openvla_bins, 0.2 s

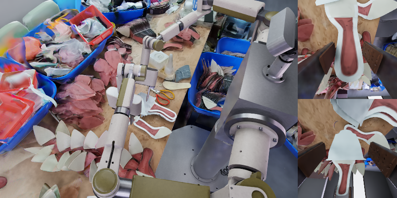R -51 -11 1111, -15 89 43, 97 21 -8, 80. L -105 92 950, -2 65 76, 92 32 -24, 52. Camera 1073, 0 -58 -81

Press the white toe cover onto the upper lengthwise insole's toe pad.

128 126 127 134 130 127 247 128 128 128 130 129 127 78
